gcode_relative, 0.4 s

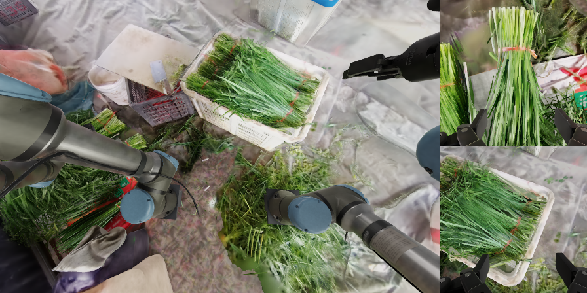R 378 -357 630, 50 2 -86, 0 -100 -2, 87. L 262 692 189, 0 -1 -100, -83 -56 1, 87. Camera 77 2 942, 28 3 -96, 4 -100 -2

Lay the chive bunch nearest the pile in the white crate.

T2 G91 G1 X3.9 Y8.0 Z-59.5 A0.0 B0.0 C-0.4 S87.1
